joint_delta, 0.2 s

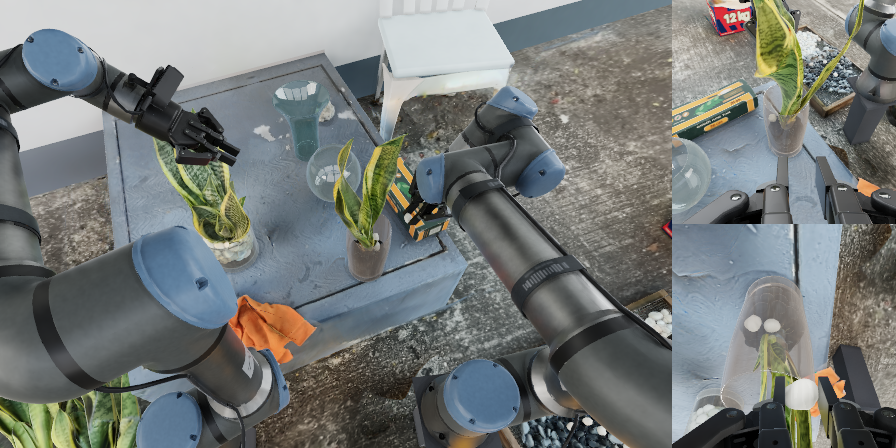R joints -82 -78 -118 -77 120 83, 371 -222 543, -11 49 -87, -97 -22 0, 24. L joints -66 -93 -81 -136 51 141, 443 143 708, -20 -78 -60, -97 24 2, 20. Camera -104 -25 1251, 55 -3 -83, -10 -99 -3

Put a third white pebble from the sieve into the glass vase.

R547472497558501554476 L500500500500500500501
